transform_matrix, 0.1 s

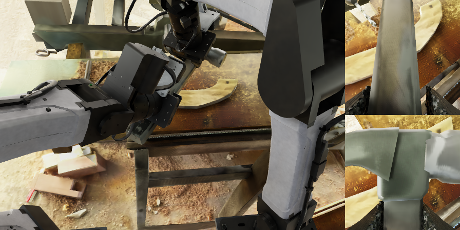R 387 -100 147, 24 -23 -94, -58 -81 5, 33. L 277 -25 137, 61 -43 -67, -60 -80 -4, 51. Camera -68 3 569, 57 -7 -82, -8 -100 3
right matrix: 0.782 -0.577 0.236 0.387 -0.532 -0.815 -0.230 -0.100 0.325 0.054 -0.944 0.147; gripper: 0.033
left matrix: 0.518 -0.597 0.613 0.277 -0.420 -0.801 -0.426 -0.025 0.745 -0.037 -0.666 0.137; gripper: 0.051

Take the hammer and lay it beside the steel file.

right gripper: 0.000
left matrix: 0.517 -0.596 0.615 0.281 -0.416 -0.802 -0.428 -0.024 0.748 -0.035 -0.662 0.137; gripper: 0.050
